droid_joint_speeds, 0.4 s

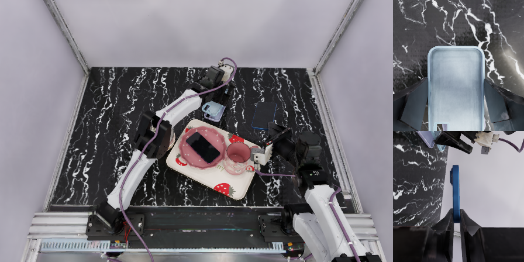R joints 3 42 24 -4 -29 -100, 296 -234 205, 79 53 -31, 27 17 95, 8. L joints -37 151 134 -24 -2 -3, 543 -82 65, 64 -42 -64, -54 -84 1, 75. Camera -162 18 959, 50 0 -86, 1 -100 0

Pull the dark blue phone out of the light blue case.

[0.00, 0.00, 0.00, 0.00, 0.00, 0.00, 1.00, 0.00, 0.01, -0.07, 0.07, 0.00, 0.00, 0.61]
